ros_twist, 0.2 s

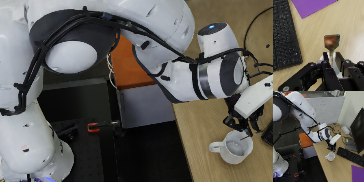R -30 -586 228, -47 -37 -80, -47 87 -13, 21. Camera -329 -210 1121, 47 -7 -88, -16 -99 0

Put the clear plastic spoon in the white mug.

twist: {linear: {x: 0.020, y: 0.000, z: -0.148}, angular: {x: -0.18, y: -0.10, z: -0.28}}
gripper: {position: 0.000}
